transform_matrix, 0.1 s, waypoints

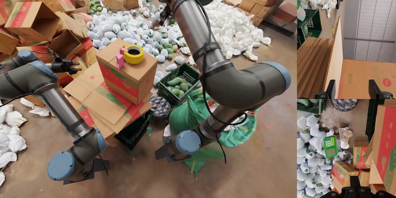R 620 -258 1166, 21 22 -95, -73 69 0, 0. L 699 323 788, 2 -100 -4, 8 -4 100, 52. Camera -62 -18 1569, 45 -17 -87, -18 -98 9
right matrix: -0.653 -0.727 0.213 0.620 -0.692 0.687 0.222 -0.258 -0.307 -0.002 -0.952 1.166; gripper: 0.000
left matrix: 0.996 0.082 0.021 0.699 0.025 -0.043 -0.999 0.323 -0.081 0.996 -0.045 0.788; gripper: 0.052

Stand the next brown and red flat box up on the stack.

right matrix: -0.653 -0.727 0.213 0.620 -0.691 0.687 0.226 -0.258 -0.310 0.001 -0.951 1.166
left matrix: 0.990 0.002 0.139 0.703 0.139 0.004 -0.990 0.342 -0.003 1.000 0.004 0.746; gripper: 0.053
